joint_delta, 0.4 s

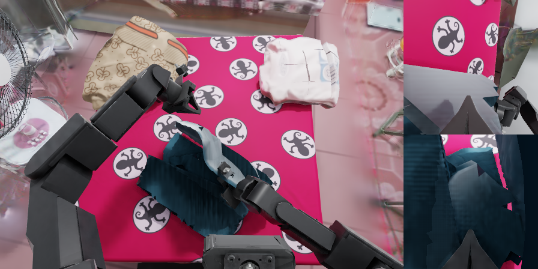R joints -14 27 54 -112 -25 -6 50, 331 1 65, 47 58 -67, 79 -61 2, 0. L joints 58 -28 -56 79 105 27 -74, 503 72 192, -11 -70 -71, -12 -70 71, 0. Camera 85 44 849, 46 2 -89, 3 -100 -1

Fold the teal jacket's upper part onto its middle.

R512506505522499495509500 L469442504602517530515500
